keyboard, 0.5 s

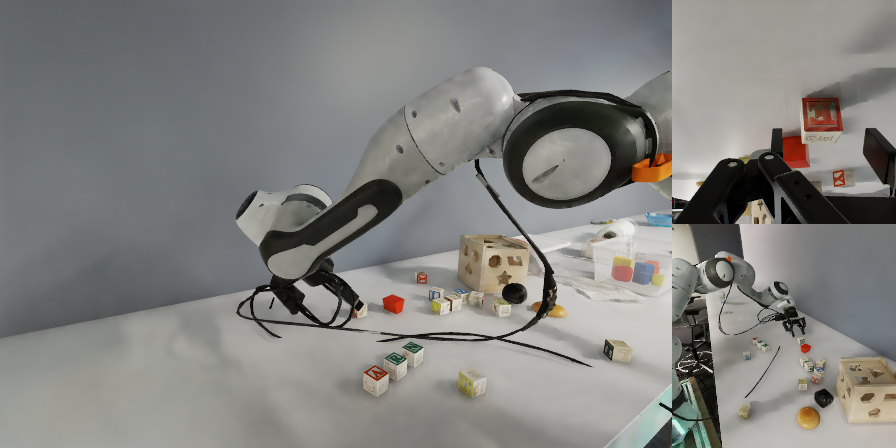R 39 328 730, 61 71 35, -50 0 87, 61. Camera 372, 0 19 98, 100 -1 0

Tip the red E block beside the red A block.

> d8 f12 w5
